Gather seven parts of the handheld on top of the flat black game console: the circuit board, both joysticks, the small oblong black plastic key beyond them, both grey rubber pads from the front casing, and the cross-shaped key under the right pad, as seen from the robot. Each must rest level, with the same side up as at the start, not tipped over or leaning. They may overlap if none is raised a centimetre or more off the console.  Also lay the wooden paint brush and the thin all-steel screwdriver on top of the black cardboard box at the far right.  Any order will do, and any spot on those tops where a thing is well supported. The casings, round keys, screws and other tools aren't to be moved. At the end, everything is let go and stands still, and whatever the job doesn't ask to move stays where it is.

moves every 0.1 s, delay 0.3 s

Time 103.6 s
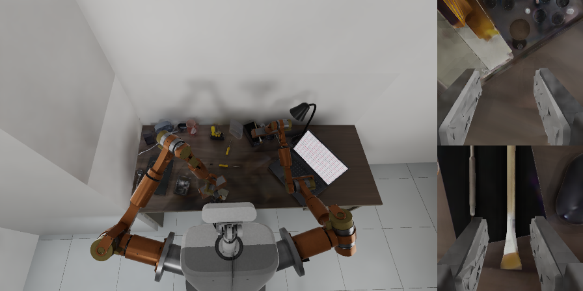C562 R562834448492592538598500520022e592804350 L487853355498600502412499452027e458701354

hold
hold
hold
hold
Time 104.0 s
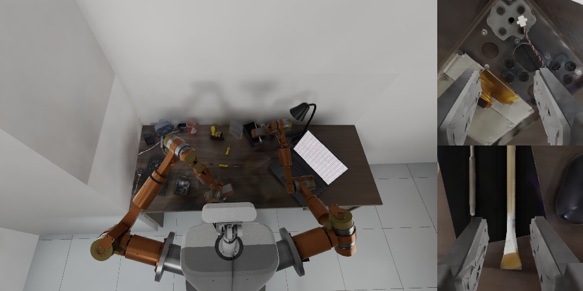C562 R562834448492592538598500520022e592804350 L493854348499600500406499465027e463703351

L501504498e506501495
L501510494500501500500e511506491
L501511493e511507492
L500506496e505504496
hold
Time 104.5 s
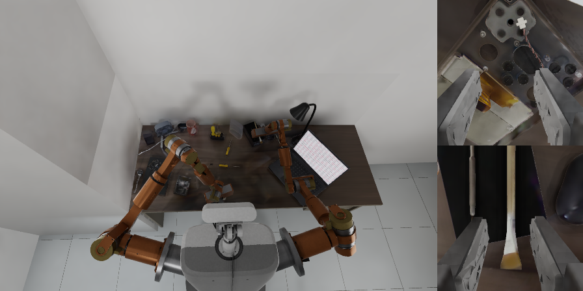C562 R562834448492592538598500520022e592804350 L493855347499600500406499465027e464704351

hold
hold
hold
L501503498500501500500
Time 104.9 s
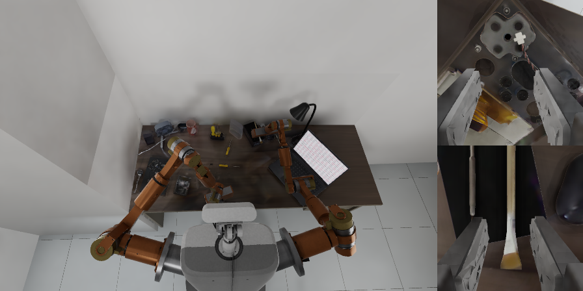C562 R562834448492592538598500520022e592804350 L493857345499600500406499466027e467705348

L501505498501502499500
L500506498
L501505499e496508507
L501503499e490508513
L501502497
L501501496
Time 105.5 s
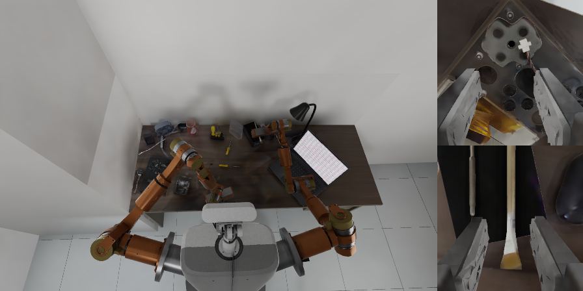C562 R562834448492592538598500520022e592804350 L494859345500600501406501467027e469706347

L501500497e494504507
L500500498500501500495e492504508
L500500499499501500495
L500500500500500500495
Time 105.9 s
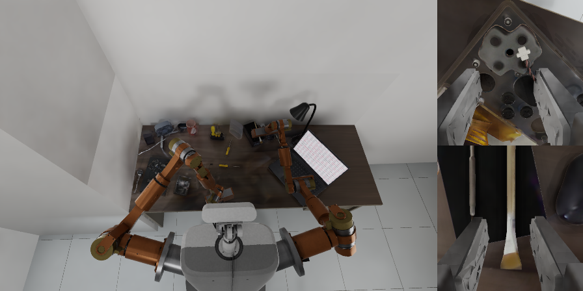C562 R562834448492592538598500520022e592804350 L495860344500600501406501467027e467708349

L500500500500500500495e503499497
L500500500500500500495
L500500500500499500495
L500500500500500500495
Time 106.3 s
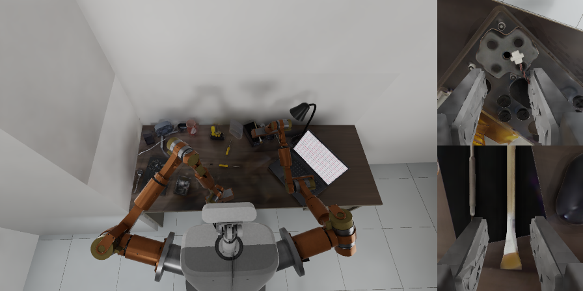C562 R562834448492592538598500520022e592804350 L494860343500600500405500469020e465709351

L500500500500500500495
L500500500500500500495
L500494500500500500508
L500488500
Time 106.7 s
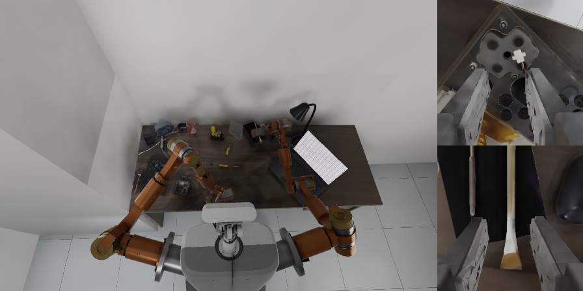C562 R562834448492592538598500520022e592804350 L494860343500600500405500468018e465708351

L500488500e484497514
L500494500e486501513
hold
hold
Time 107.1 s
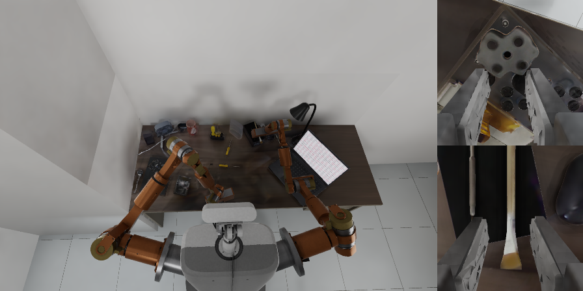C562 R562834448492592538598500520022e592804350 L495857344500600501405500468018e464707351

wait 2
L500494501500500500506
L500488501
L501485501e482497513
L501486501e480499515
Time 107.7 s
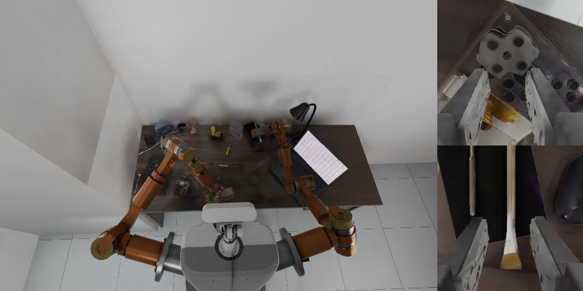C562 R562834448492592538598500520022e592804350 L495856344500600501405500468018e460707355

L500487500
L500489500
L500494501e491501506
Le493504506
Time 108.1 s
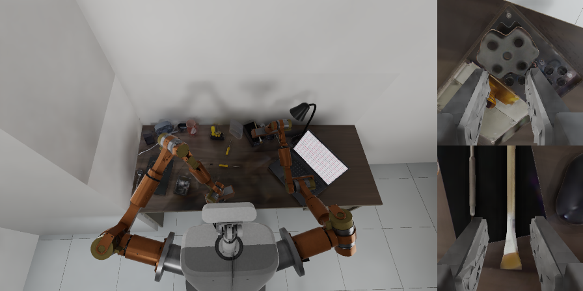C562 R562834448492592538598500520022e592804350 L495850344500600501405500468018e454705358

hold
hold
hold
L494501506500497501500e496500503
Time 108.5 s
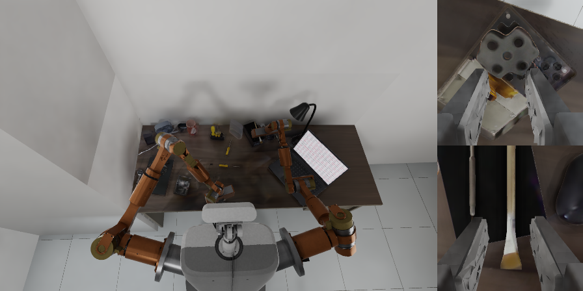C562 R562834448492592538598500520022e592804350 L495848344500600501405500468018e451704360

L475502522500490502500e487496508
L451503540499480503500e474490514
L428503553499470504500e462487519
L412502557499463505500e453485521
L399500552499458504500e445485520
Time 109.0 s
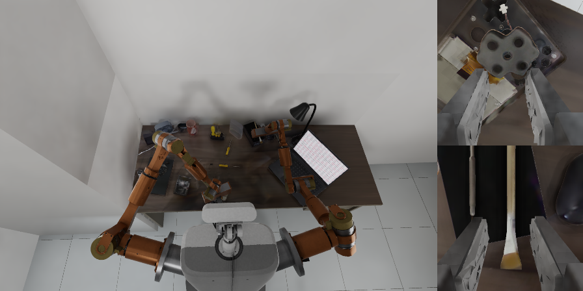C562 R562834448492592538598500520022e592804350 L487849350498600500409498458018e447703362

L395499542500455503500e440485518
L398498529500456502500e441488514
L404498518500458501500e442490511
L419498507501464501500e449493507
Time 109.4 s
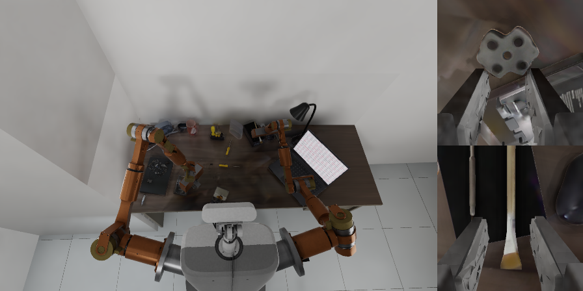C562 R562834448492592538598500520022e592804350 L448850371493600496446493416018e428697369

L440498500501472501500e461495504
L465499498500484500500e476497502
L487500500500494500500e490499501
L498500500
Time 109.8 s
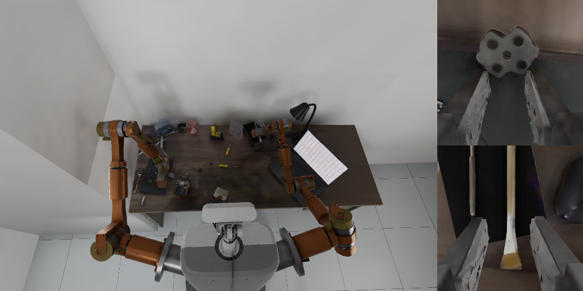C562 R562834448492592538598500520022e592804350 L410849376494600493501493400018e406693373

hold
hold
hold
L500506500
